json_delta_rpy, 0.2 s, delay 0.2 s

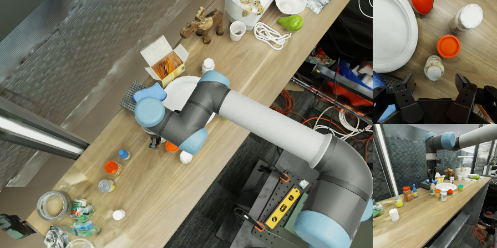R 666 222 125, 0 0 -100, -50 86 0, 67. Camera 474 315 1146, 13 -17 -98, -79 -62 0

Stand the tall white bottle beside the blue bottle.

{"arm": {"position": {"x": 0.9, "y": 0.0, "z": -33.1}, "grip": 0.80}}
